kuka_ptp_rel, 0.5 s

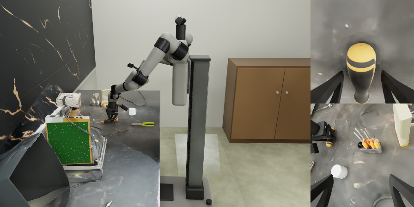R joints 44 56 58 -127 56 53 -51, 389 -361 201, 57 56 -60, 40 -83 -40, 76. L joints -36 8 -65 -64 -64 -12 -65, 497 -15 21, 12 7 -99, -39 92 2, 52. Torso joints 705. Base. Camera 95 1886 842, 5 -94 -34, -100 -5 0

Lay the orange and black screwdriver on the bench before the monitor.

L: PTP_REL {A1 0.37, A2 -0.33, A3 0.10, A4 0.49, A5 -0.29, A6 0.00, A7 0.26}
L: GRIP(53.6)
